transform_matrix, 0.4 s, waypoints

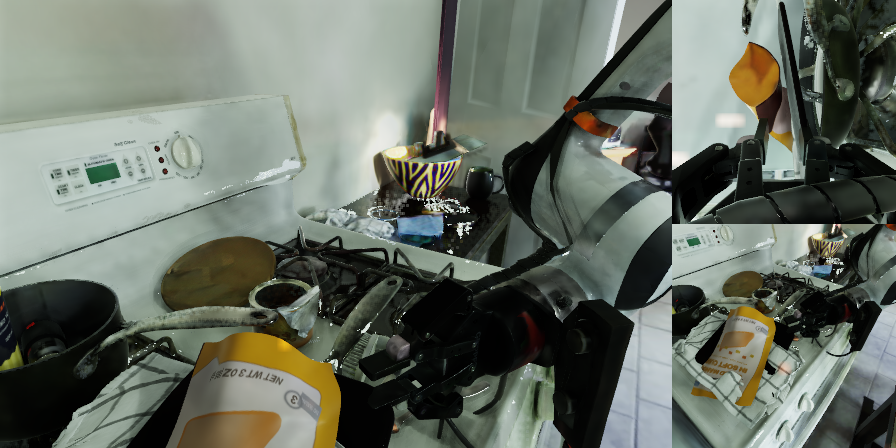R 475 256 118, 50 86 -3, -2 -2 -100, 30. Camera 350 533 373, 47 -80 -36, -86 -51 0
matrix: 0.865 -0.024 0.501 0.475 -0.502 -0.020 0.865 0.256 -0.011 -1.000 -0.029 0.118; gripper: 0.030

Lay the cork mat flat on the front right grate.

matrix: 0.862 -0.028 0.507 0.472 -0.508 -0.048 0.860 0.252 0.000 -0.998 -0.055 0.109; gripper: 0.050
